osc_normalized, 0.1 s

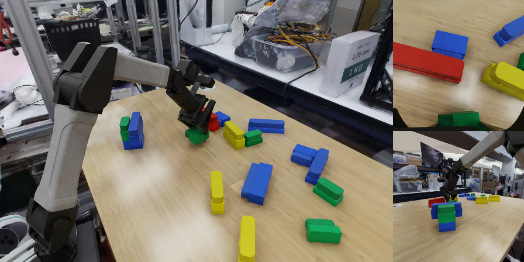R 456 243 43, 57 15 -81, 39 -92 10, 53. Camera 161 -406 514, 34 76 -55, 90 -43 -5

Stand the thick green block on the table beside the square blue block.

[-0.049, 0.026, 0.009, 0.043, 0.069, 0.077, 0.69]
